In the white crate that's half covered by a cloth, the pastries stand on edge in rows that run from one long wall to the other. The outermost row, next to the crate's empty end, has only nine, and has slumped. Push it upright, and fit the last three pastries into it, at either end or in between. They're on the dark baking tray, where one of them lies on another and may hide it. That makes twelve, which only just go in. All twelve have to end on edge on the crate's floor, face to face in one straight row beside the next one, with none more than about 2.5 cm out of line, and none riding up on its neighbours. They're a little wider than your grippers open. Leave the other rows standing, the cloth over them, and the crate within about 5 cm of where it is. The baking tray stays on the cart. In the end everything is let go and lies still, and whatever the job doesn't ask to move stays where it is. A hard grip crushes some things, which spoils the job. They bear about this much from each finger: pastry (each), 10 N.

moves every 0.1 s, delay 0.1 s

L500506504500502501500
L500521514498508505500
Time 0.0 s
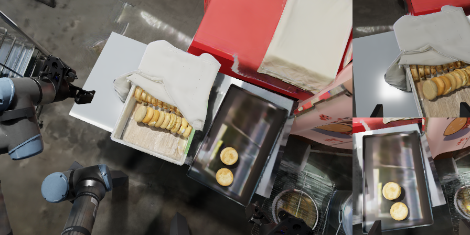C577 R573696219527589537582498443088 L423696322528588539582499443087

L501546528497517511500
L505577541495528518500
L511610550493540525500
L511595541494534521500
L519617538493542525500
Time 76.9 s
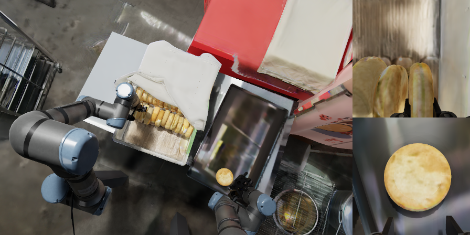C577 R577827230482596519573500568063 L448816331500600500406500533026

L504503498
L504503498
L503502499
L502501499
hold
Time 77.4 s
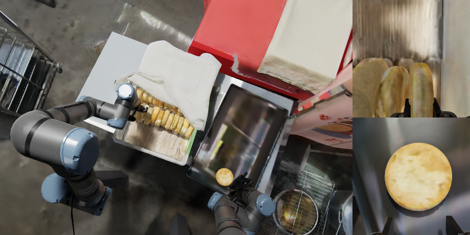C577 R577827230483597519573500568063 L448817331500600500406500533026

hold
L500500500500500500506
L499500501500500500506
L498499501500500500506
L498499501500500500506
L498498501
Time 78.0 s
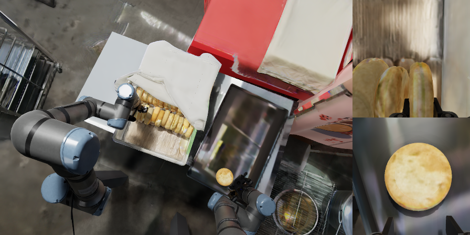C577 R577827230483597519573500568063 L449817330500600500406500533030

L498498501
L498493501
L499488500
L499484500
L499481500
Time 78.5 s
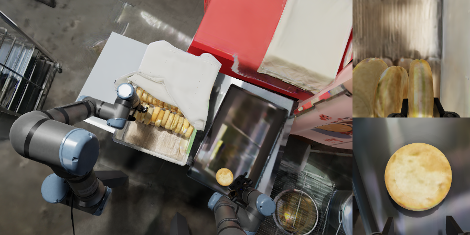C577 R577827230483597519573500568063 L448816331500600500406500533032

L499480501500500500526
L499479501500500500526
L499479501500500500526
L499478501500500500526
L499478500500500499518
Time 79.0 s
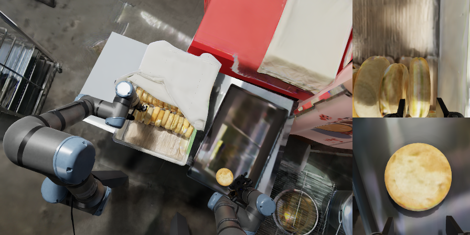C577 R577827230483597519573500568063 L448811331500600500406500533047

L499478500
L499478500
L499478500
L499479500
L499479500
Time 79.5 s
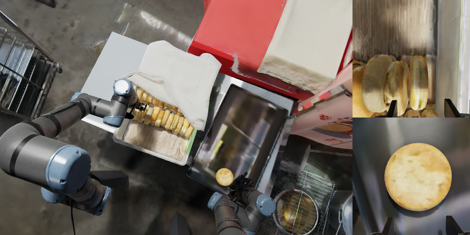C577 R577827230483597519573500568063 L448804331500600500406501533058

L499479501
L499478501
L499483501
L499488500
L500493500
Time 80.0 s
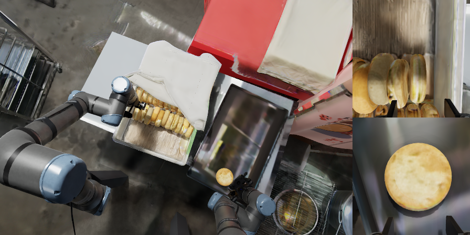C577 R577827230483597519573500568063 L448798331501600500406501533058

L500496500
L500498500
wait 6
L503500500500498500500
L506500499500496500500
L511500497499494499500
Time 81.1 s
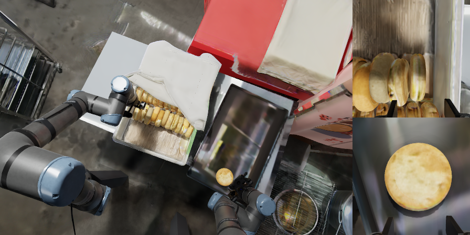C577 R577827230483597519573500568063 L448797331501600500405501533058

L517500495498491498500
L522501493497489497500
L527501492497486497500
L532501490496484496500
L536500488495481496500
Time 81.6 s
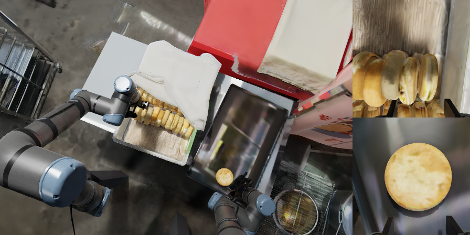C577 R577827230483597519573500568063 L453797329503600498403503523058

L541500486494479496500
L544500483493477496500
L548499481492475496500
L551499478491473497500
L554498475490471497500
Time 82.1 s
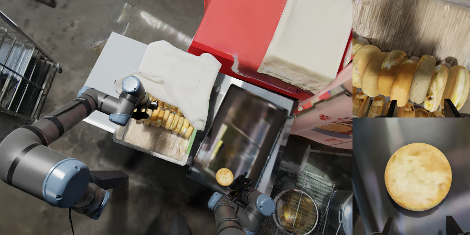C577 R577827230483597519573500568063 L466796325508599493400508501058

L556498473489470497500
L558498470488469498500
L559497467487468499500
L560497464486467500500
L561496461485466501500
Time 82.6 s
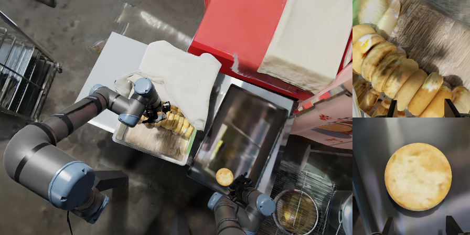C577 R577827230483597519573500568063 L482795317514598486405509469058

L561495458484466502500
L561495455483466503500
L560494453482466504500
L559494450482466505500
L557494449481466507500
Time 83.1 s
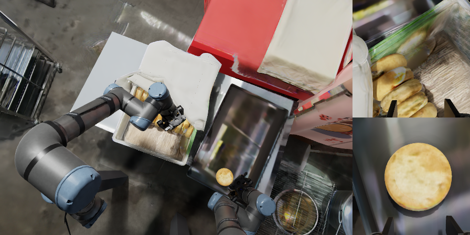C577 R577827230483597519573500568063 L501794305519595476422500438058

L556493447481466508500
L554493445480467509500
L552492444480467510500
L550492443480468511500
L547492443480469512500
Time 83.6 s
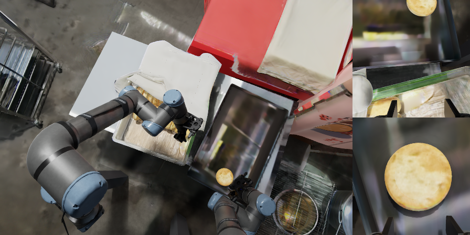C577 R577827230483597519573500568063 L517791289522591464449480416058

L545492443481471513500
L542492444481472514500
L539492445482474515500
L536492446483475515500
L533492448484477515500
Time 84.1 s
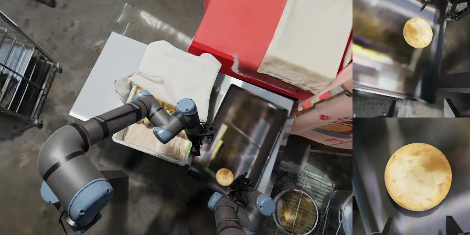C577 R577827230483597519573500568063 L531788272523586454480458412058

L530493450485478515500
L527493453486480514500
L524494457487482514500
L521494460488484513500
L518495464489486512500
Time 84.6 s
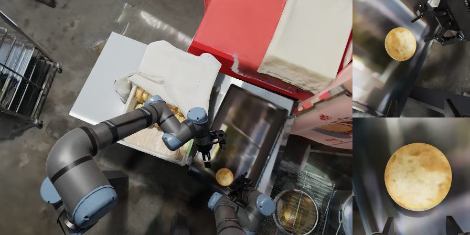C577 R577827230483597519573500568063 L539786258522581446506444418058

L515496469491487510500
L512497474492490509500
L509498479494492507500
L507499485495494505500
L504500490497496503500
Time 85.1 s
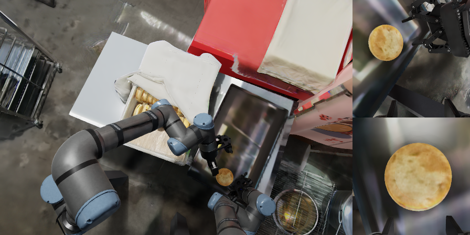C577 R577827230483597519573500568063 L544784249521578441522438425058

L502500494498498502500
L501501497
hold
hold
hold
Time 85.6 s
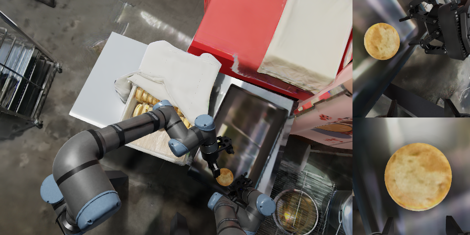C577 R577827230483597519573500568063 L545784247520578440525437427058

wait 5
L506510501
L519536503
L534572503
L544604501
L545621498
L534598497
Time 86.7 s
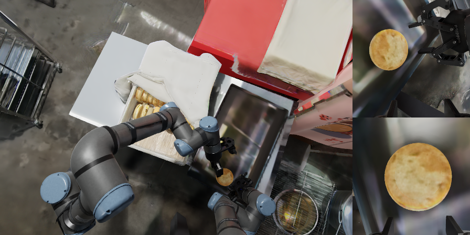C577 R577827230483597519573500568063 L551799247520578440525437427058

L525581495
L515551496
L509531497
L505516499
L502508499
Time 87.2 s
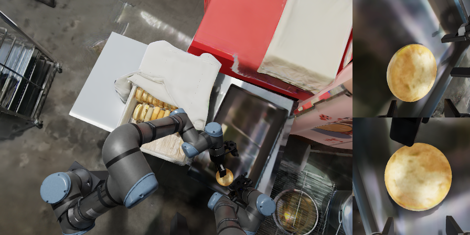C577 R577827230483597519573500568063 L559821246520578440525437427058

L501503500
hold
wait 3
R499505502 L501504499
R498509503 L501508498
R497514504 L501513497
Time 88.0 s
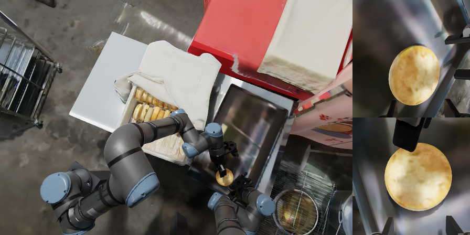C577 R577827230483597519573500568063 L559823246520578440525437427058

R496516505 L501515496
R496516505 L501517496
R495514506 L502517496
R494511506 L501516497
R494508506 L501516498
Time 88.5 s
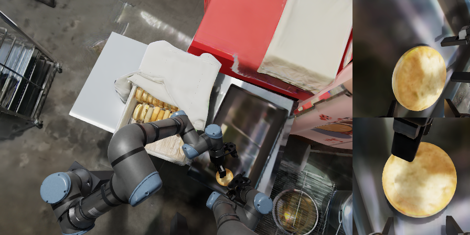C577 R576832231483597519573500568063 L559827245520578440525437427058

R494506506 L500513498
R493505506 L500510499
R495503505 L500507499
R496502503 L500506500
R496502504500492500500 L500504500
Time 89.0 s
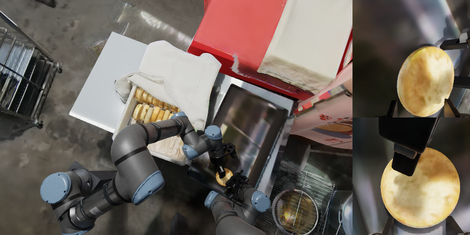C577 R574833233483597519573500568063 L560831245520578440525437427058

R495503505500484501500 L500503500
R494503507500476501500
R494503509500471501500
R493503511500468500500
R493503512500467500500
